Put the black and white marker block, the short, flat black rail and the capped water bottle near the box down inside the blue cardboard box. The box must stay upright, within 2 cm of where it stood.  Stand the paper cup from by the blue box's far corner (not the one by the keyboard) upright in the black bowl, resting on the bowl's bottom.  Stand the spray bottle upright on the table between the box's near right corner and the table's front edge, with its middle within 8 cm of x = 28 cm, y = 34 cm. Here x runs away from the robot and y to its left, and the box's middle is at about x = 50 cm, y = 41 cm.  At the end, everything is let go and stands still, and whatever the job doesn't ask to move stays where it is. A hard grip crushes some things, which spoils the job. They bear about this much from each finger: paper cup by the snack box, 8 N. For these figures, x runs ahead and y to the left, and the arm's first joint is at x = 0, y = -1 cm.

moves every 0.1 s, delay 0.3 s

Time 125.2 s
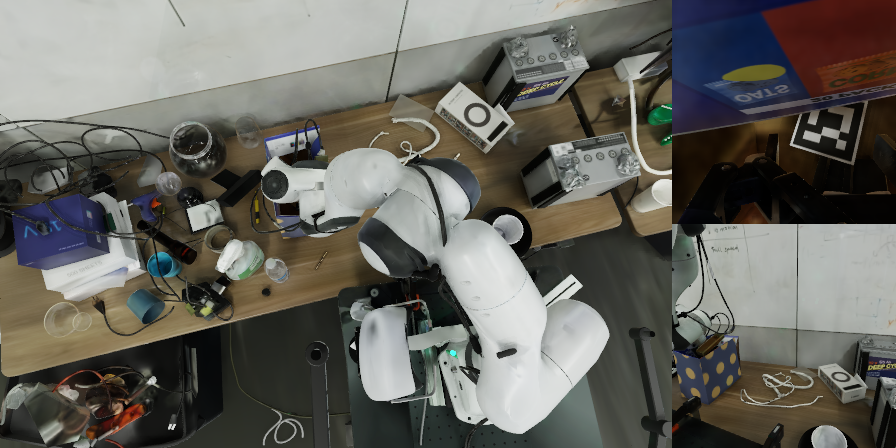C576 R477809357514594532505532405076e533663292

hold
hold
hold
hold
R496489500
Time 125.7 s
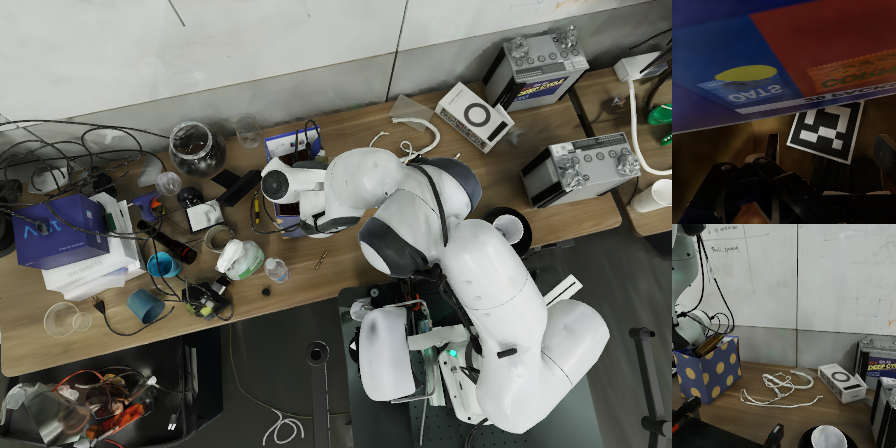C576 R478809356514594532505531405076e534662292

R493479500
R490465500
R490456500
R491451499500502497500
R492450498500502497500
R493449497499502497500
R495449496499501497500
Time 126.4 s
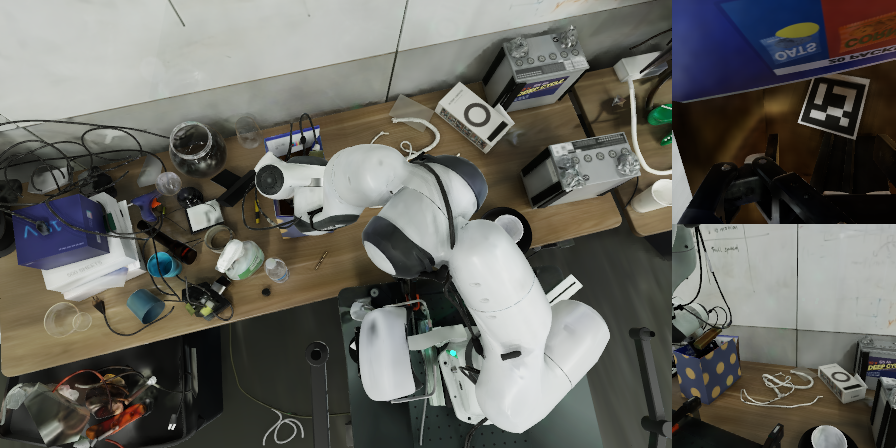C576 R472798358512594532506532405076e535656291

R500446497499501497500
R504443497
R507440496499502498500
R508438495499502498500
R503449473497511502500
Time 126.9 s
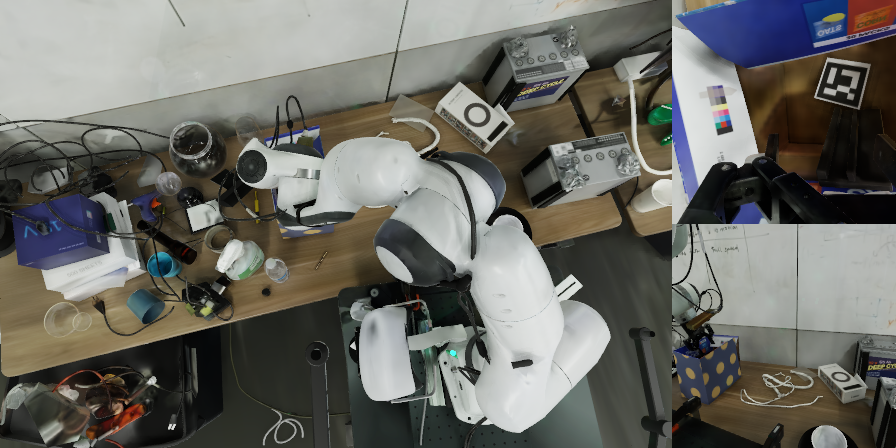C576 R468776358513594533506532406076e540644286

R498461453495519506500
R493480430493527509500
R491494418492533510500
R491502413491536510482
R489504413491537510482
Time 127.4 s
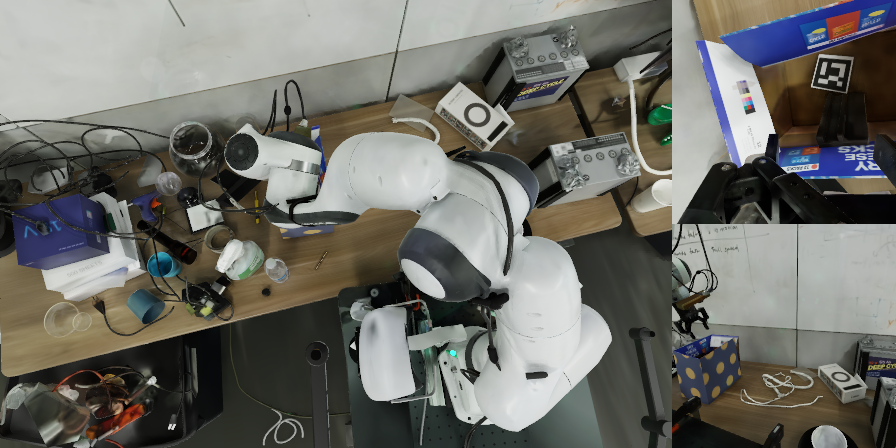C576 R465760345510596526488527404076e544633279

R486503415491538510486
R485502417491538510500
R485506424492537508500
R486510430492536507500
R489511448494529505500
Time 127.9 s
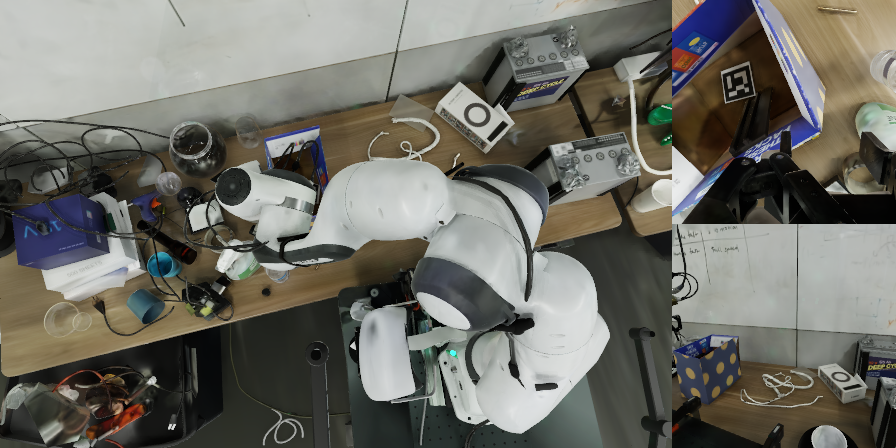C576 R459762314506599510449512415058e544627272

R491511463495522504500
R494506482498515503500
R495502494499510502500
R495500500500507501500
R495499501500505501500
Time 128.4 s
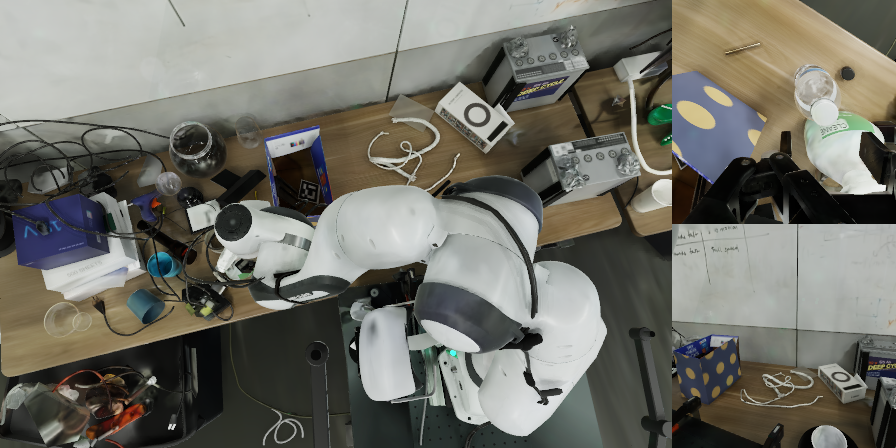C576 R456766293501600500425501434058e543626268

R494499502500505501500
R495499502500504501500
R495499502500503500500
R496499502
R496499502
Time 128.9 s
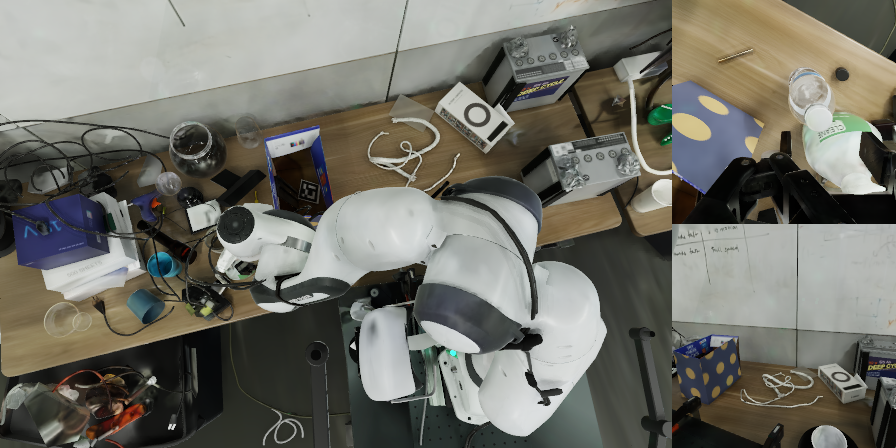C576 R456767293500600500422500437058e543626268

R497499501
R498500501
hold
hold
R501502500
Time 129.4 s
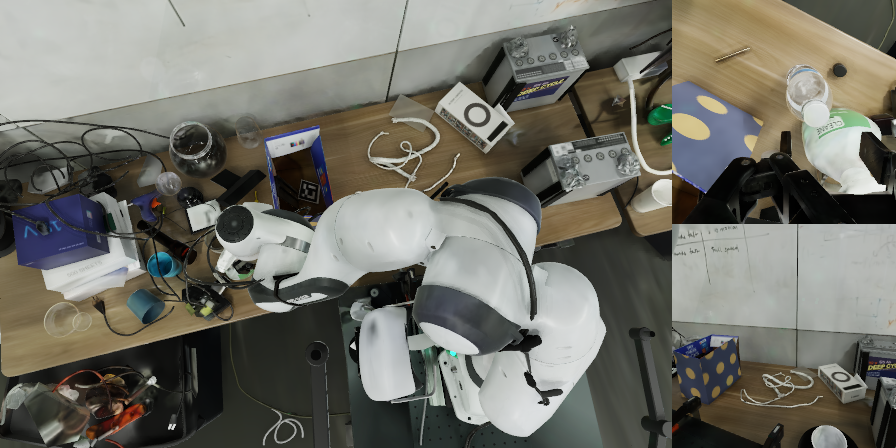C576 R455766293500600500421500438058e543626267

R501502500
R501502499
hold
hold
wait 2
R500512499
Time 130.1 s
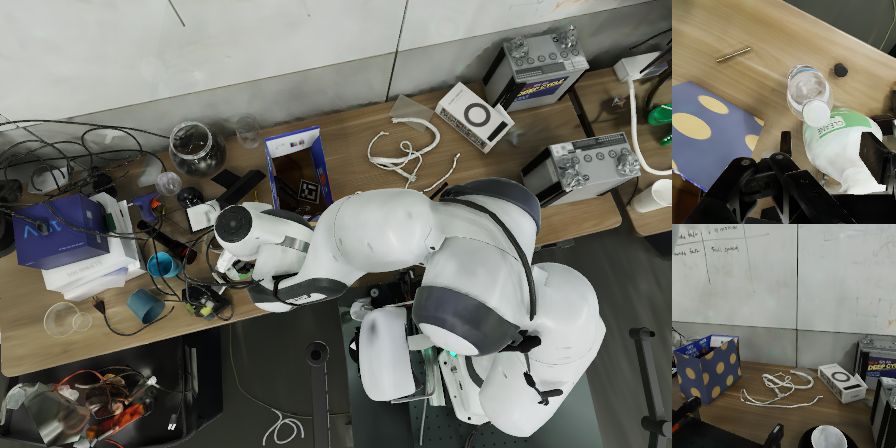C576 R455766293501600500421501438058e542626268

R501523499
R501535499
R499544499
R497543501
R495539502502500503500
R494525503502500503500
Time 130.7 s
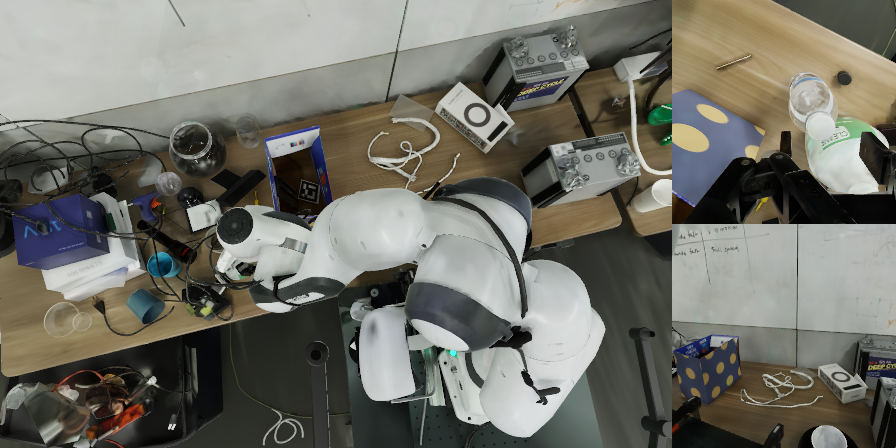C576 R457775292503600498421501438058e539630269

R493513503502500503500
R494503504502499503500
R494499504502499503500
R496498503502499503500
R497499502502499502500
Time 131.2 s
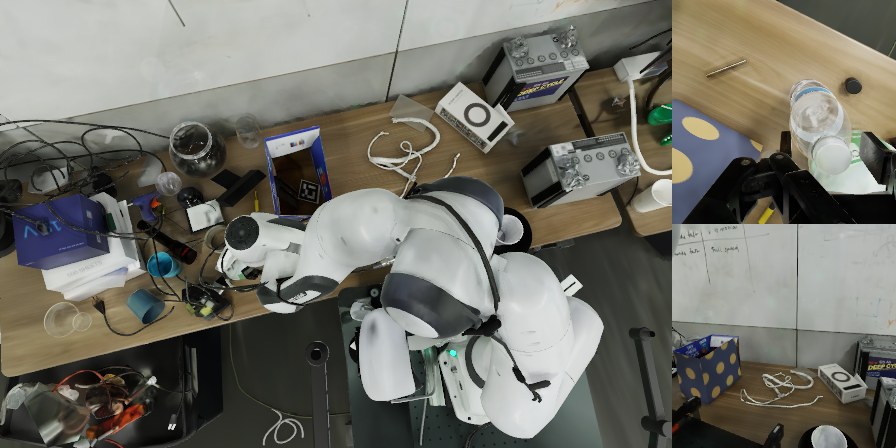C576 R457784292503600498421501439058e535635272

R498499502
R500500501
R501501500501500501460
R502501499500500501460
R502502498500500500460
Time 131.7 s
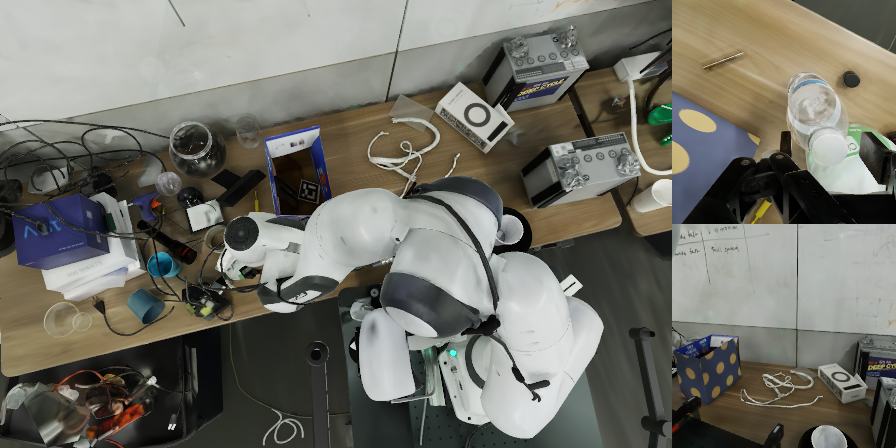C576 R455783293501600500422501438056e535635272

R502501498500500500460
R501501499500500500467
R501500499500500500471
R501500499500500500471
R502500499500500500471
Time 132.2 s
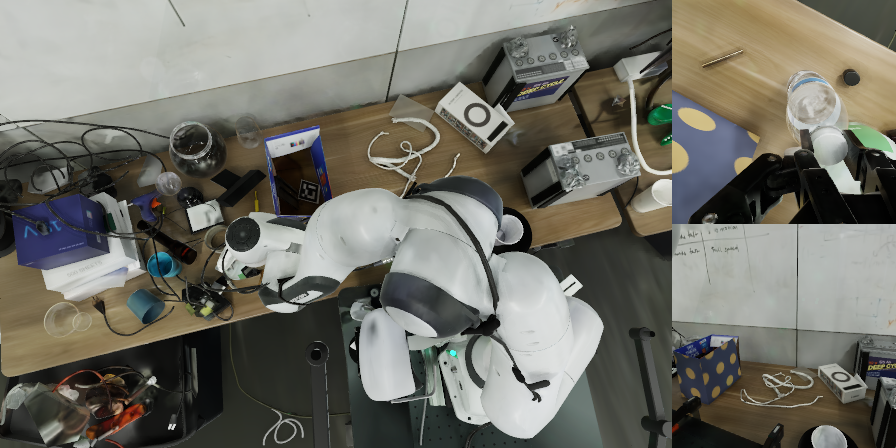C576 R455784293500600500422500438029e535635272

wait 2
R502488499
R502476499
R505451502
R508428504
R519410509
R530400513
R538399516
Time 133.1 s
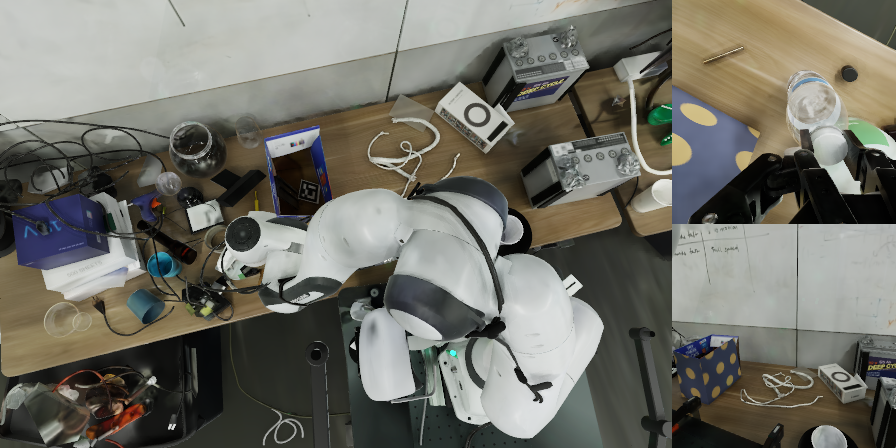C576 R455777294499600501421500439029e539630269

R542401516498498498490
R542405514498498498490
R540407513498498498490
R535418520498497499490
R531427527498497499490
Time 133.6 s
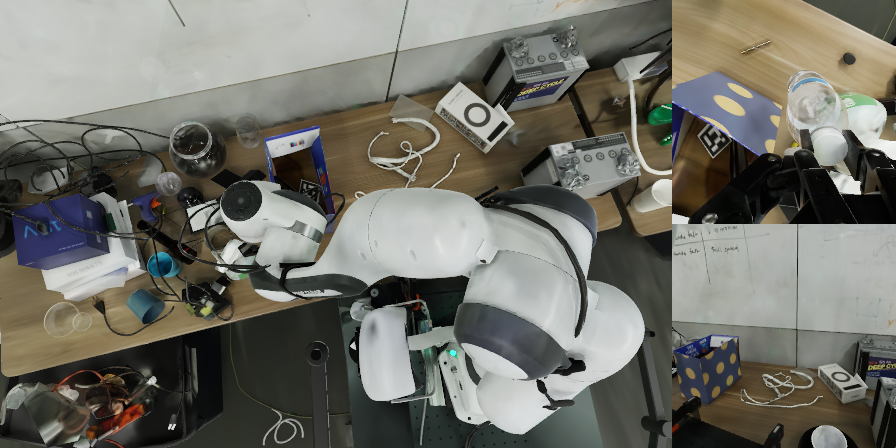C576 R463743302500600502420501440029e555615259

R523446544497497500490
R516461559497497500490
R508477573496497500490
R502487581495497500490
R497506571495496499490
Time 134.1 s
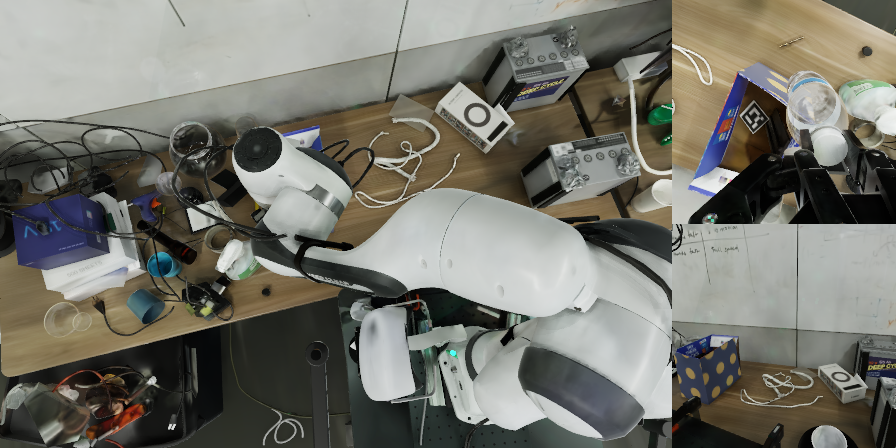C576 R475718316500600504420503440029e567609251

R494521559495496499490
R493540534496496499490
R493552516496496499490
R493558506498496500490
R494560503499496501490
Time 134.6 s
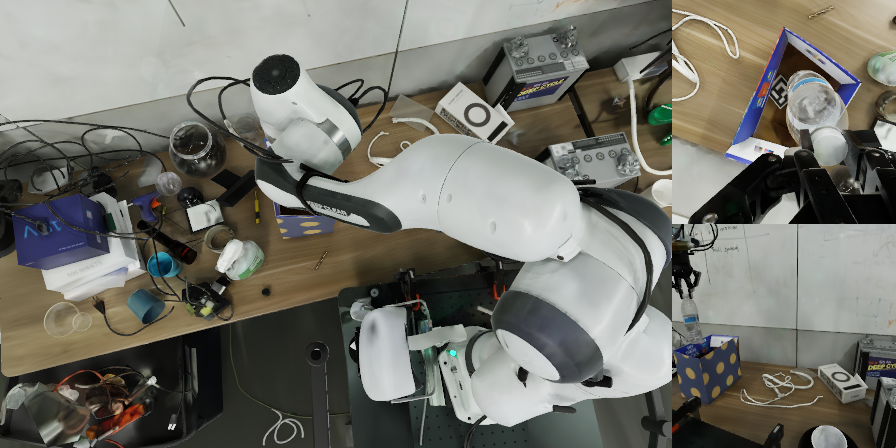C576 R479721339501600502419502441029e563613262

R497562501499497501490
R499562500
R499562500
R498561500
R498561500
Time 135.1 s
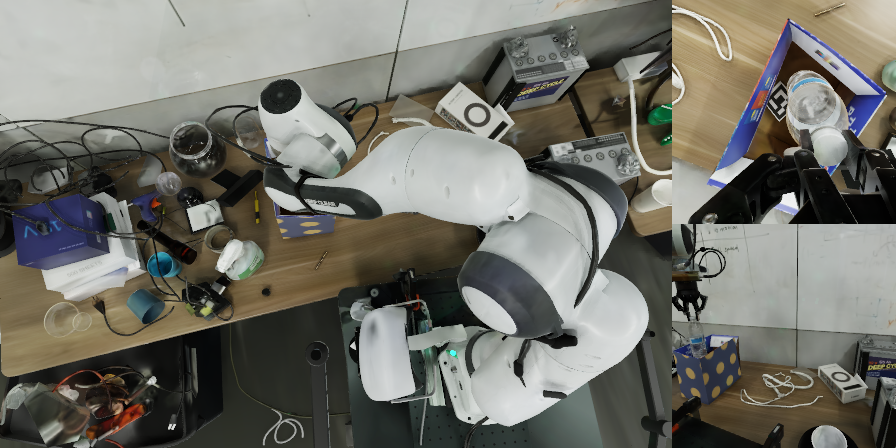C576 R479745340501600500421501439029e557620272

R497561500
R498554498
R499548497
R499537497
R498530498
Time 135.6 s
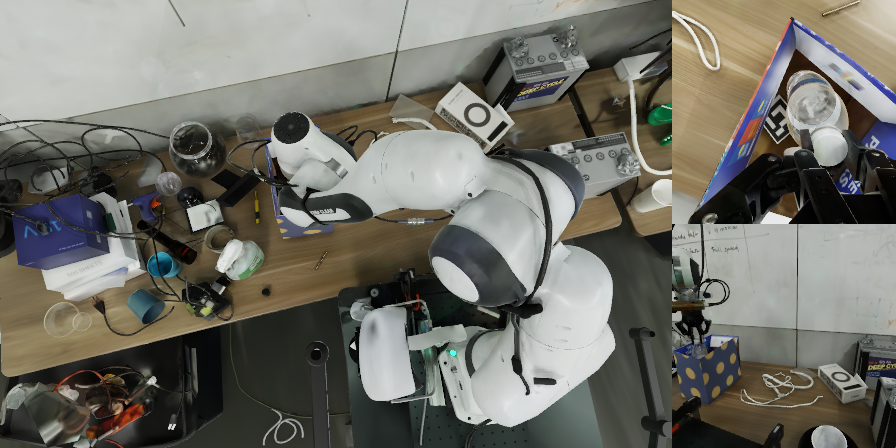C576 R480769338501600500421501438029e552628280

R497522501
R496517503
R496509504
R495504505
R495500506
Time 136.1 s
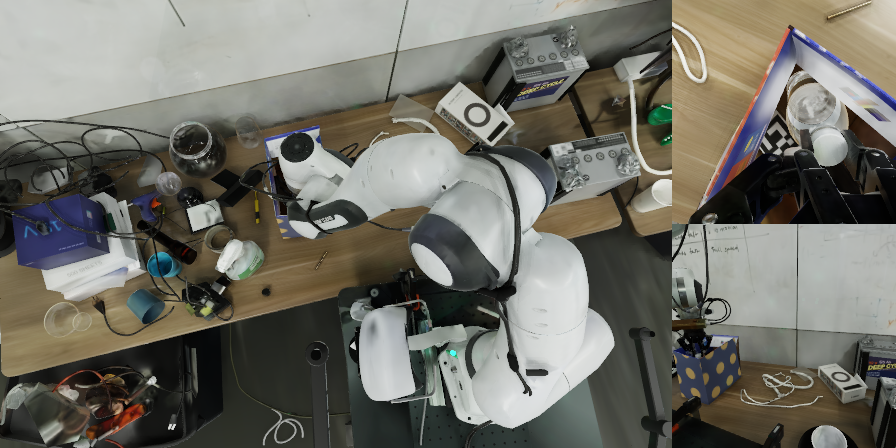C576 R481782335501600499421500438029e548635285

R494499506
R495499506
R495499506
R495499505
R496500504
R497501502
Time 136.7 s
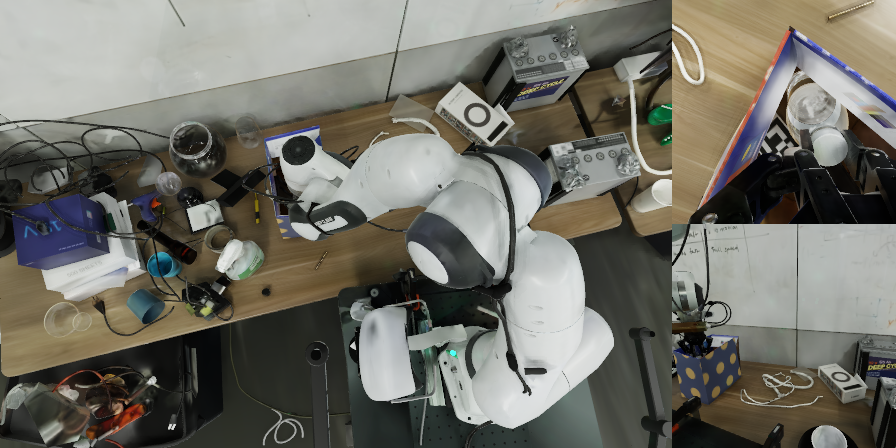C576 R481783336501600500421500438029e547636285

hold
R500500500500500499518
R501499499500500499518
R502498499500500499518
R502498499500500499510
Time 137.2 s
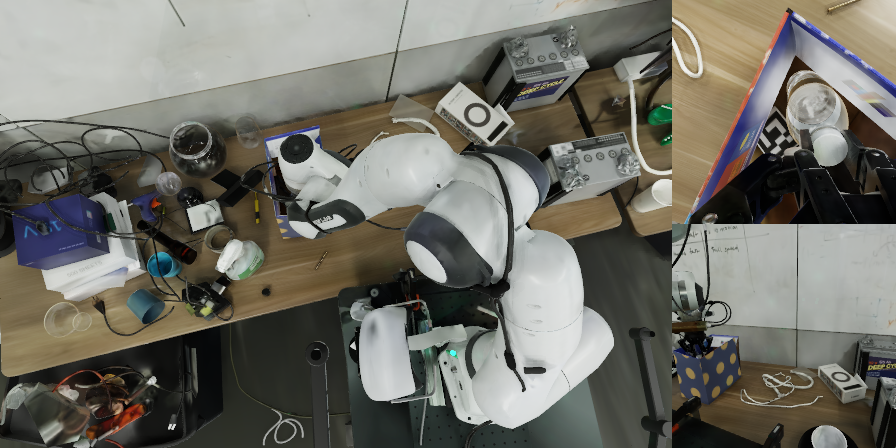C576 R480783337500600500422500438033e547636286

R503498499
R503498499
R502498499
R501498499
R501498499
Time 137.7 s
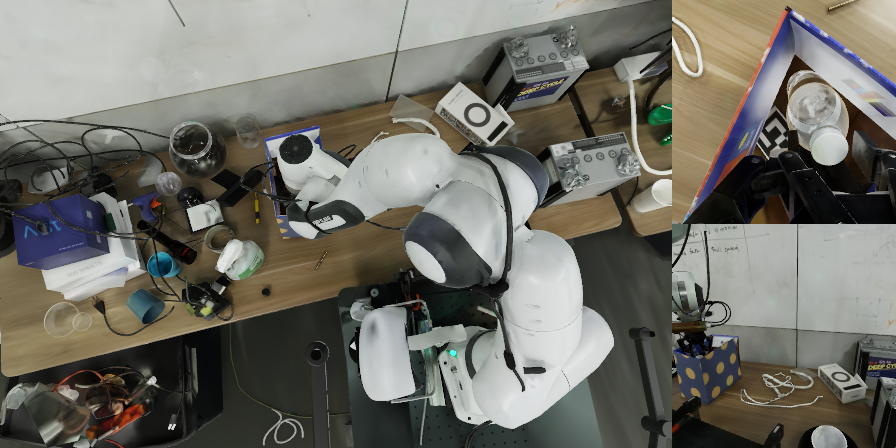C576 R480783337501600500422501438047e547636285

R501498500
R501498500
R501498500
R501498500
hold
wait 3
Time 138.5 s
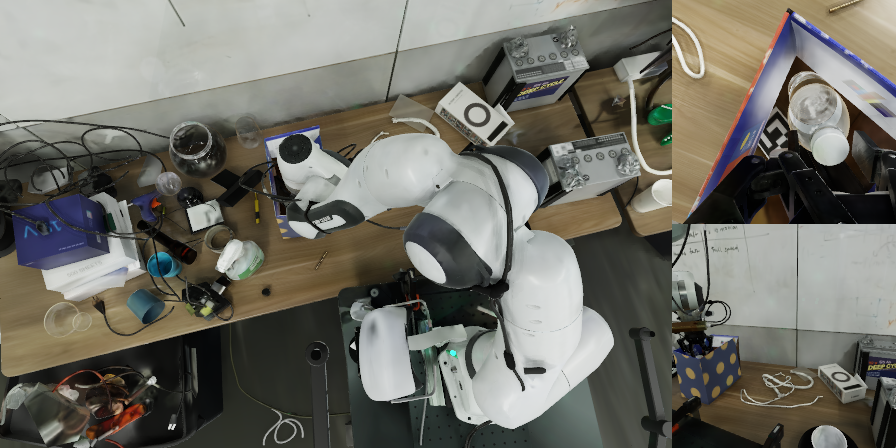C576 R480783337501600501422501438047e547635285

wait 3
R501488499
R501476499
R500458498
R499444496499501501500
R488444485495509503500
R479450476491517505500
R464465465486528506500
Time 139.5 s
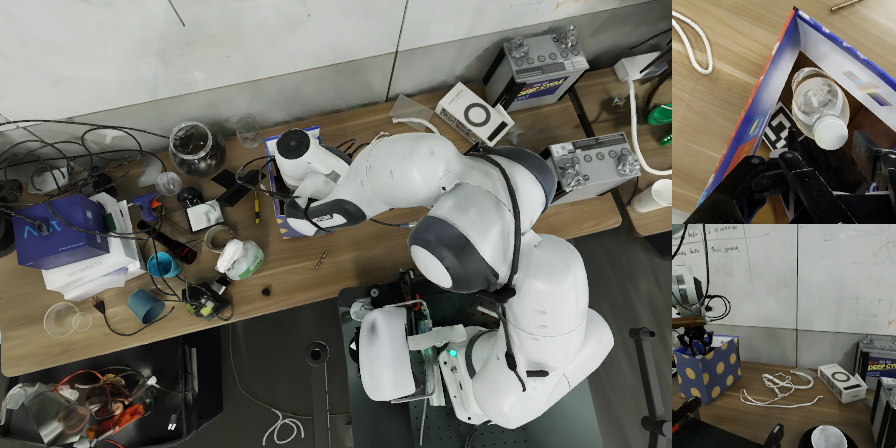C576 R480774338502600502421503438047e549632282

R452478459482535507500
R442486457480540506515
R436490458478542504515
R432492460476543502511
R428494461475544501500
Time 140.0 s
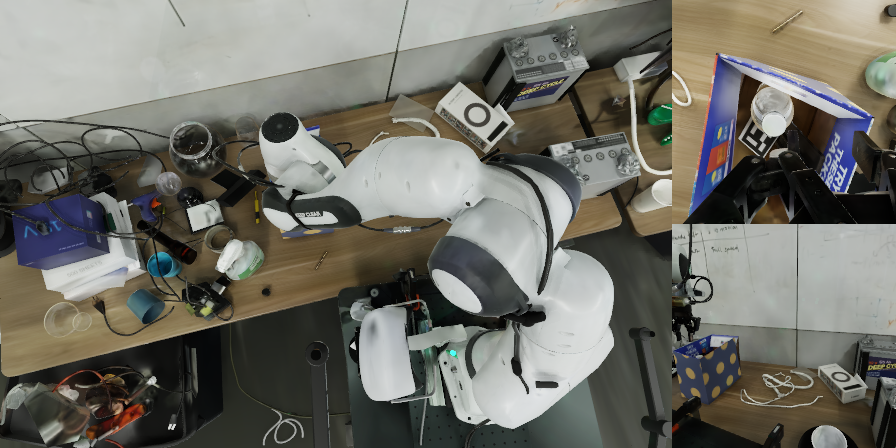C576 R467758325494599486404491474056e550627277

R428495463474543499500
R429495465473541497500
R439497473476534497500
R449498480480527498500
R465501491487517499500
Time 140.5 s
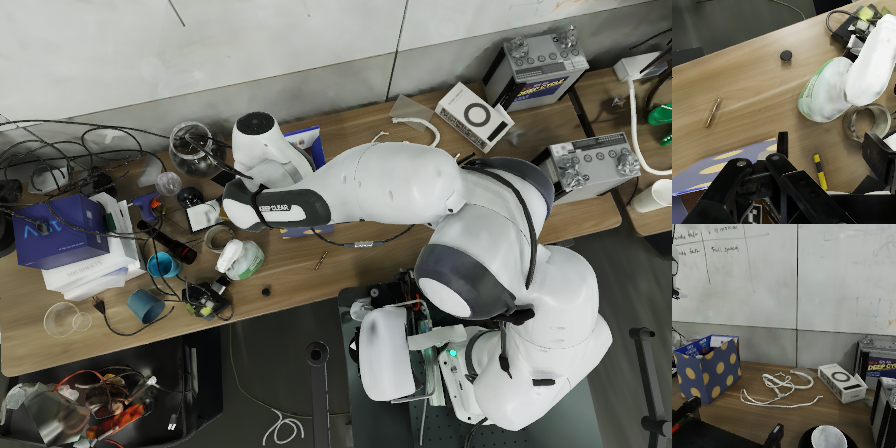C576 R445753308483592465405494529062e545630277

R477503498491510501500
R484503502494506502500
R487502503495504502500
R488502503496503502500
R488502503496503502500
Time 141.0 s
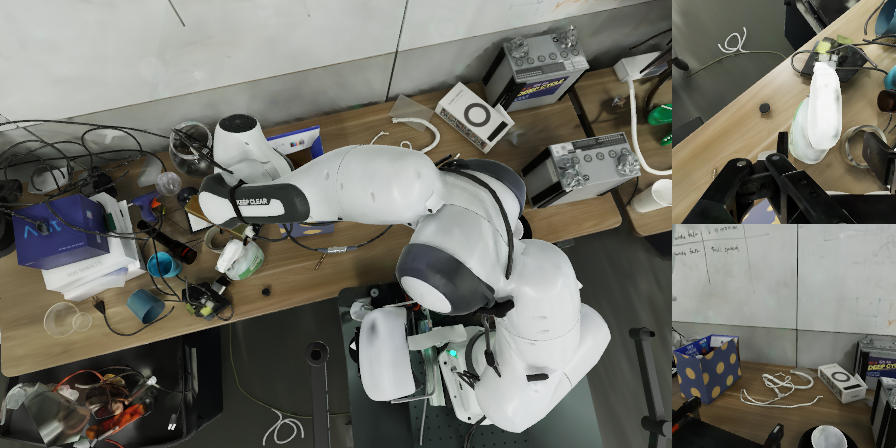C576 R437752304480589459411501545062e541634278

R490503503497502502500
R493503502497501502500
R496502501
hold
hold
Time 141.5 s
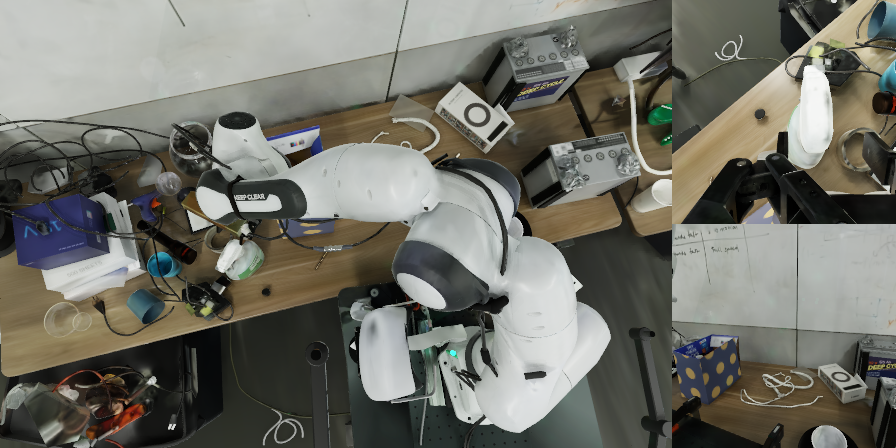C576 R434753304478587457412501547062e540636280

R502498500
R502498499
R502499499
R502499499
R503499500
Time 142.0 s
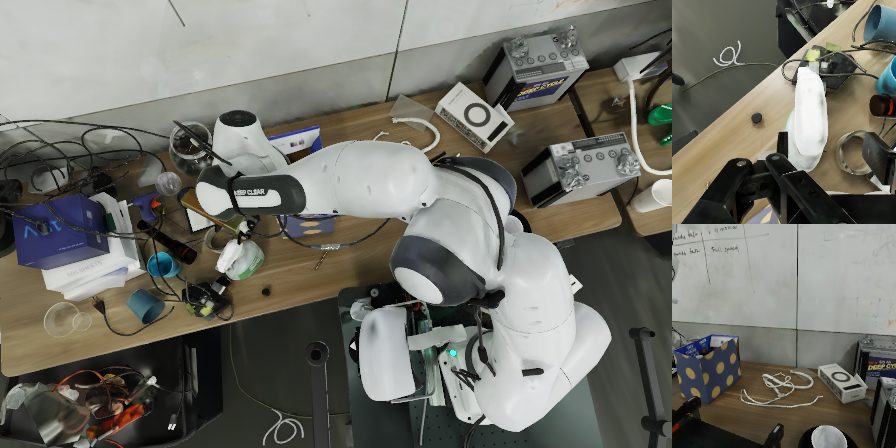C576 R434753305477586455412501548062e540638281

R503499500
R503499500
R502499499
R502499499
R502499499
R502499499
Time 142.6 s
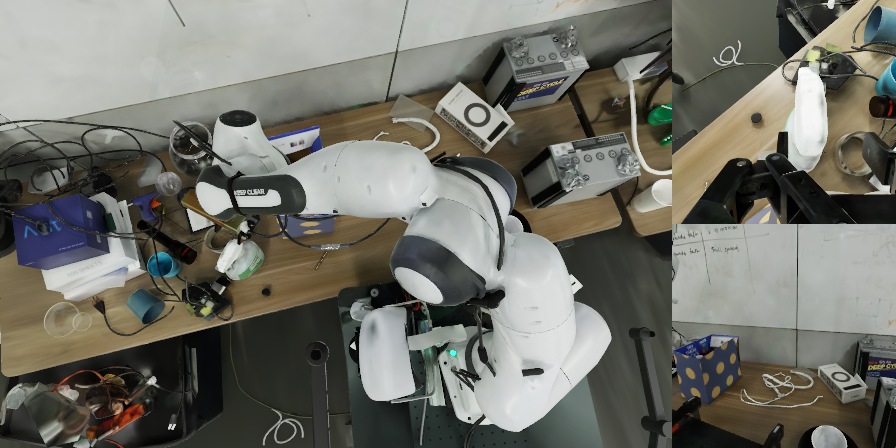C576 R434753305477586455412500547062e540638281

R502499499
R502499499
R502499499
hold
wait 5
R498508498
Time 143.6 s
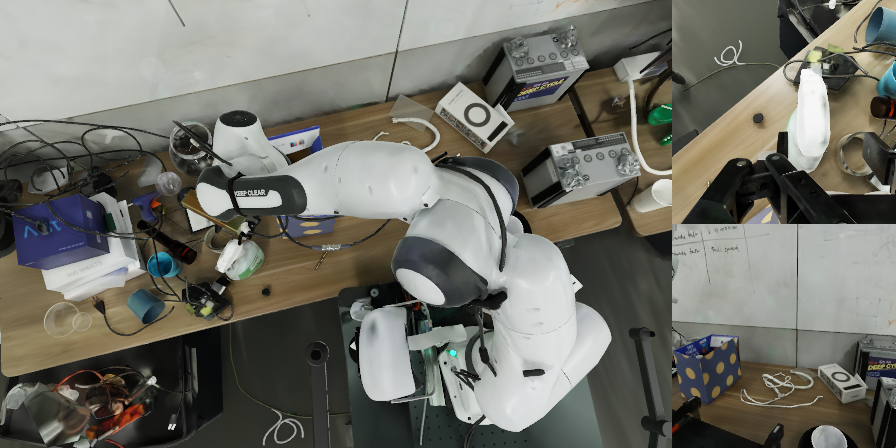C576 R435753304477586455412501547062e540638281

R497516494
R494527488501499500500
R490536485501498501500
R487541486
R486544489
R487540495
R489535500
R489524503
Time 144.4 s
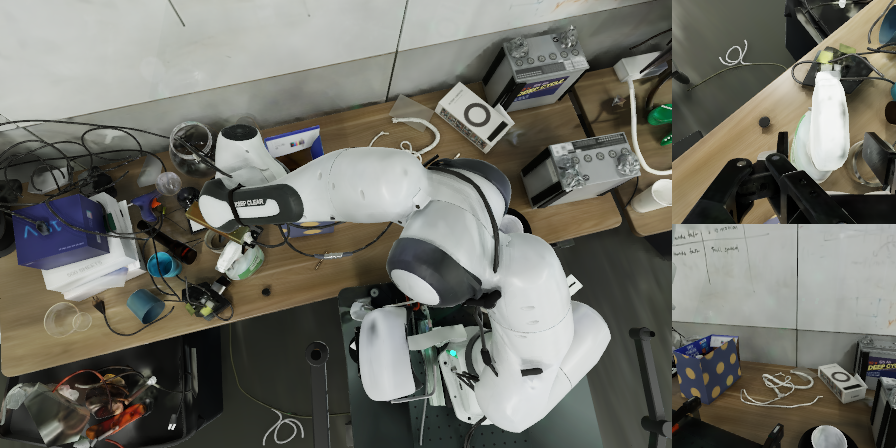C576 R435763298479586454411502545062e538640281

R489515504
R488509505
R488506505
R488506505
R488506504
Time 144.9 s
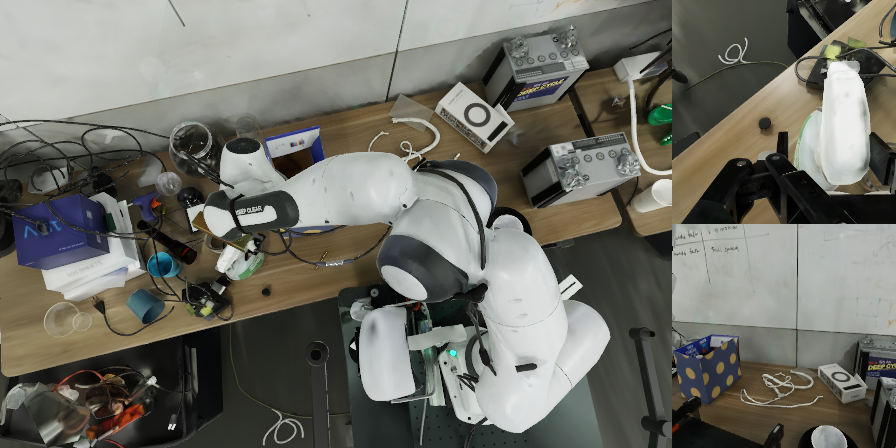C576 R435769297479586454411502545062e536644283

R489507503
R491506502
R495506501501499500460
R498504501501499500460
R500502501501499499460
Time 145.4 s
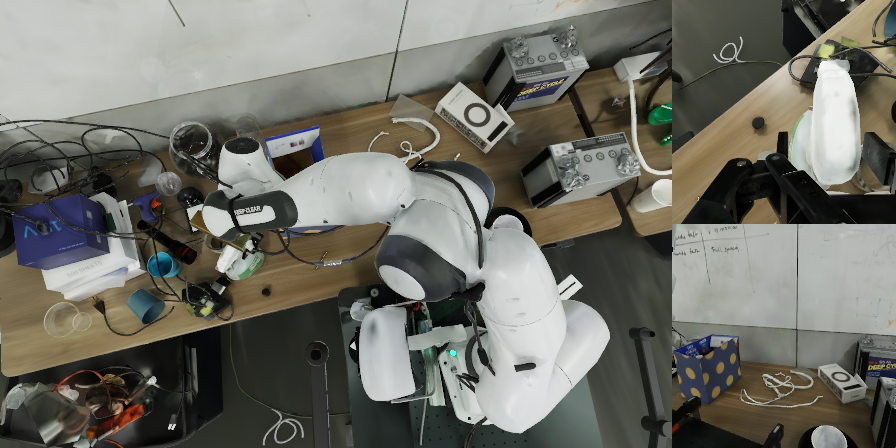C576 R432770298477586455411500545060e535645283

R502500502501499499460
R503499502501499499463
R503499502501500499467
R504499501501500499467
R503499501500500499467
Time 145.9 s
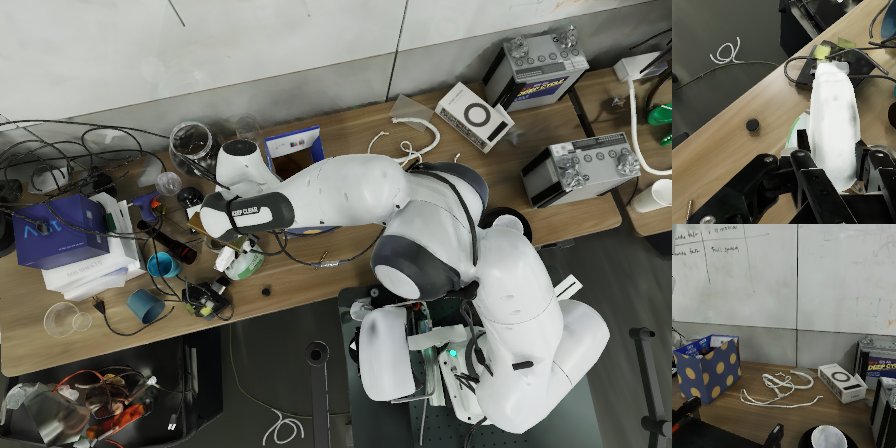C576 R431771298477586455411500545033e534646283

R503499501
R503499501
R503499501
R503499501
R503499501
R503499500
R503499500
R503499500
R503499500
R503499500
R502499500
R502499500
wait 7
R500488498
R500477498
R503461496
R506447494
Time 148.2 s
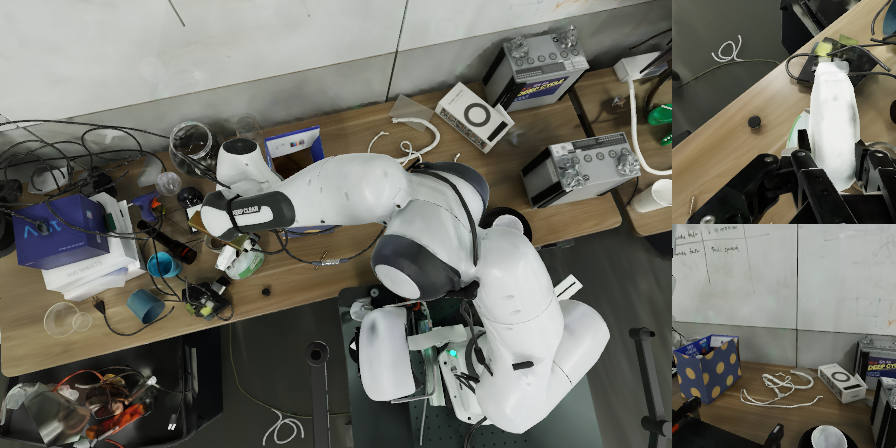C576 R432771299478587455411501545033e535645283

R522448485
R538455475
R557469469
R569480467
R577488479501500504490
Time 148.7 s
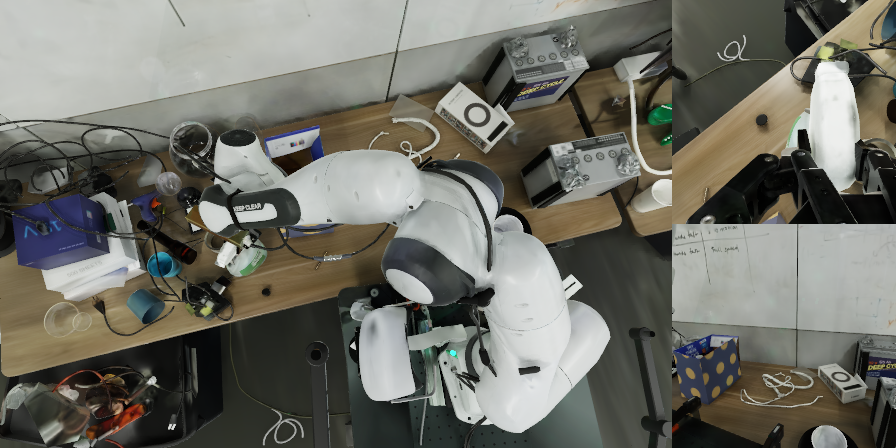C576 R439759297480587455411503545033e541636279

R579491491502500504490
R580490502503500505490
R578489509503500505490
R576489512503500506490
R574489513503500506490
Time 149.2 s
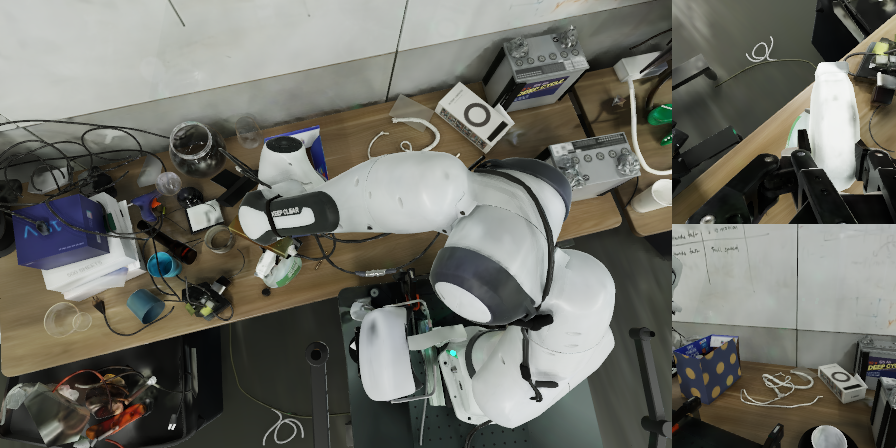C576 R470759293482586453411506544033e554622273

R567492512503500505490
R561494511503500505490
R541504507503499505490
R523513504502499505490
R505520502502499505490
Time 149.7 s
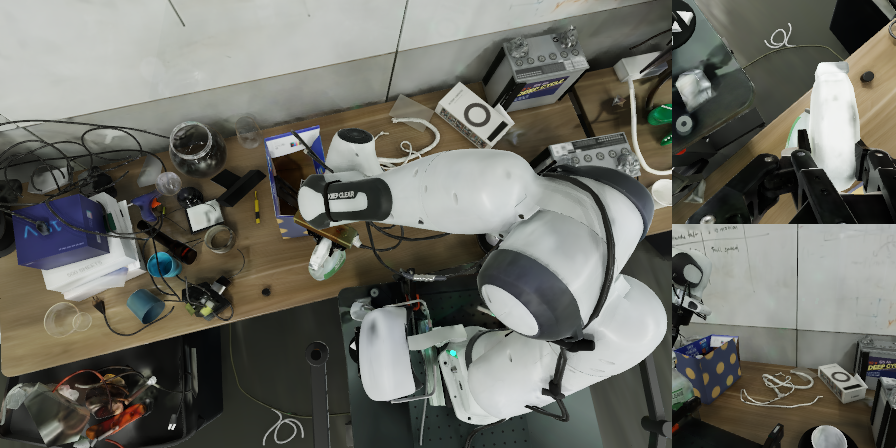C576 R500761298481587454411505546033e565616270

R493526503503499505490
R487524505503499505490
R484520506503499505490
R483512506502499505490
R482505507502499505490
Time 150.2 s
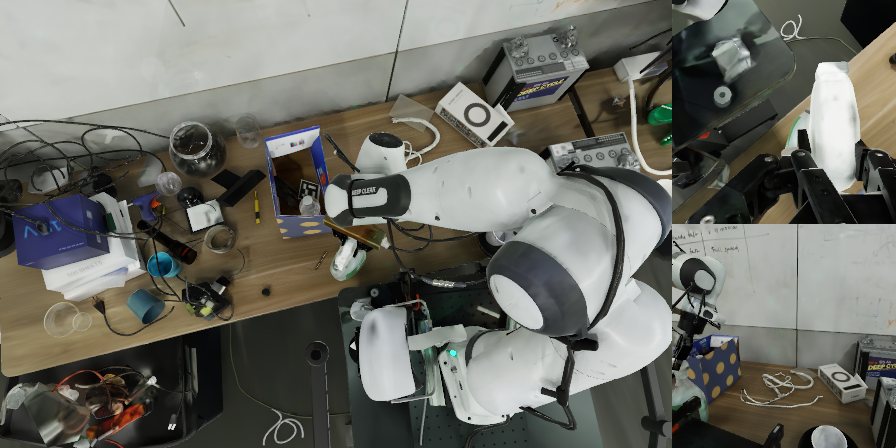C576 R508767297482587454411505545033e567616270

R481500508502499506490
R481498509503499506490
R482499509503499505490
R482499509503499505490
R484499507502500504490
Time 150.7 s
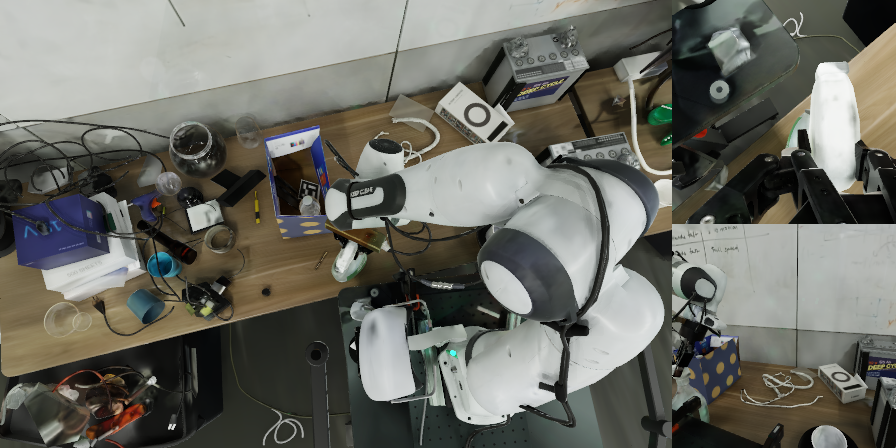C576 R508771297481586453411505545033e566618274

R487499504501500503490
R493500501
R498501500
R501500499500500500529
R501499499500500500529
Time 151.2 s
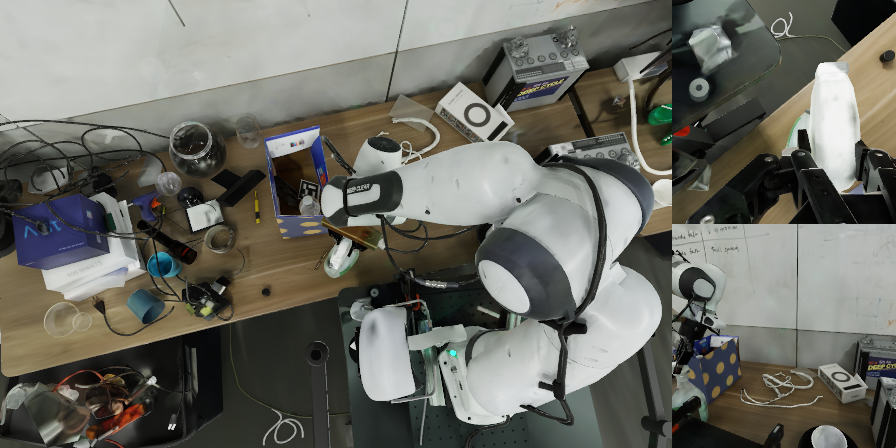C576 R504770299478587455411500545033e565618274

R501498500500500500529
R502499499500500500520
R503499499500500499511
R504500498
R504500498
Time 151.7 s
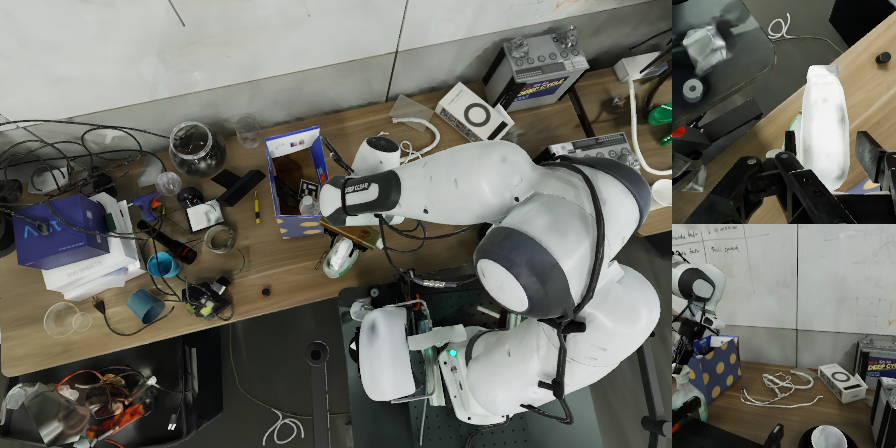C576 R503770299477587455411500545061e565619274

R504500498
R504500498
R504500498
R504500498
R504500498
R504500498
R503499499
R503499500
R502499501
hold
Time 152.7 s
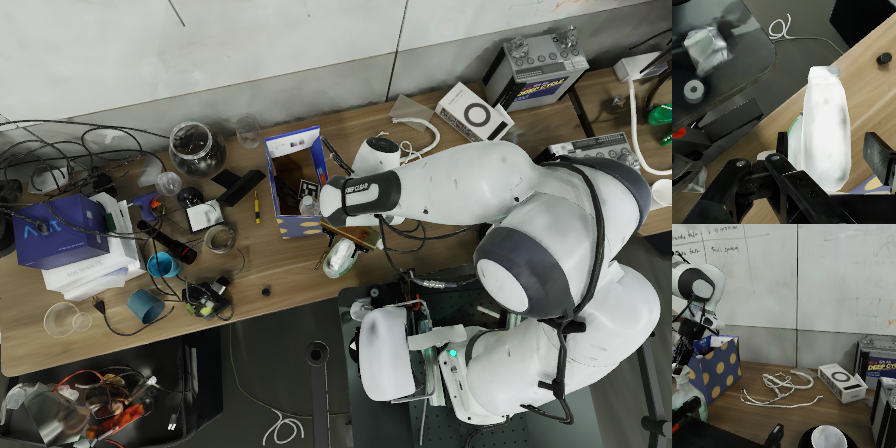C576 R503770299478586455411500545062e565618274

hold
hold
hold
hold
hold
